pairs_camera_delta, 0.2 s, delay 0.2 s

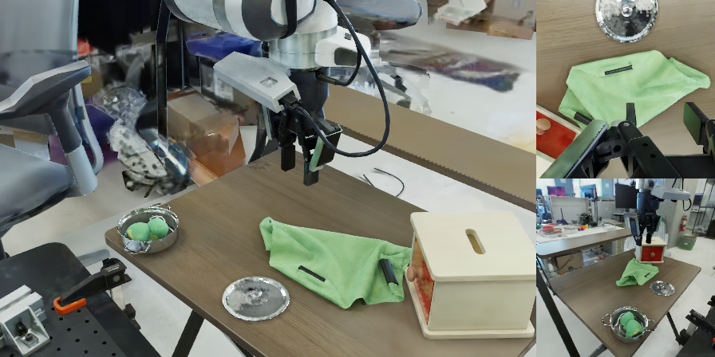R 44 -12 958, 0 86 51, -60 -41 69, 50. Camera 649, 0 -86 -51

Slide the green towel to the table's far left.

position x=+6 y=+23 z=+18 rotation rx=-0.1 ry=+0.0 rz=+0.1 grip=+1
